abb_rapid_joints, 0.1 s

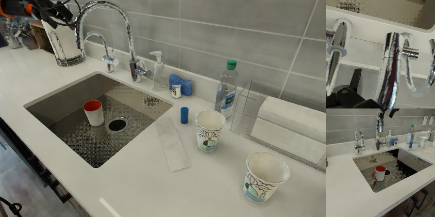R joints 0 -8 30 -128 -10 152 21, 550 304 307, 50 13 -86, -29 96 -2, 88. Camera 219 -460 498, 58 53 -62, 64 -76 -5
MoveAbsJ [-0.2,-7.9,30.0,-128.2,-9.6,151.6,20.8], vmax, fine, tool0;
g_MoveTo 88.2;

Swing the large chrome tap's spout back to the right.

MoveAbsJ [-1.6,-4.8,32.1,-125.2,-15.4,149.5,31.7], vmax, fine, tool0;
g_MoveTo 72.9;
